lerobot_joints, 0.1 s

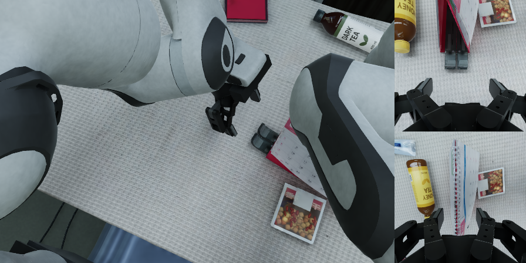R joints 1 -8 10 -140 2 132 65, 455 -159 228, 0 0 -100, -99 17 0, 50. L joints -17 17 -3 -133 -48 144 75, 472 15 92, -8 -44 -89, -99 17 1, 85. Camera 128 -34 885, 32 14 -94, 41 -91 0
{"right_j1.pos": 1.3, "right_j2.pos": -8.4, "right_j3.pos": 10.2, "right_j4.pos": -140.3, "right_j5.pos": 1.9, "right_j6.pos": 132.0, "right_j7.pos": 64.8, "right_grip.pos": 59, "left_j1.pos": -17.2, "left_j2.pos": 17.2, "left_j3.pos": -2.9, "left_j4.pos": -132.5, "left_j5.pos": -47.7, "left_j6.pos": 144.4, "left_j7.pos": 75.5, "left_grip.pos": 100}

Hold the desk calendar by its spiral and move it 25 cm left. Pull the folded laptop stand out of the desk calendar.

{"right_j1.pos": 1.3, "right_j2.pos": -8.5, "right_j3.pos": 10.2, "right_j4.pos": -140.3, "right_j5.pos": 1.8, "right_j6.pos": 132.0, "right_j7.pos": 64.8, "right_grip.pos": 59, "left_j1.pos": -17.5, "left_j2.pos": 18.3, "left_j3.pos": -3.4, "left_j4.pos": -131.9, "left_j5.pos": -48.6, "left_j6.pos": 145.3, "left_j7.pos": 75.8, "left_grip.pos": 100}
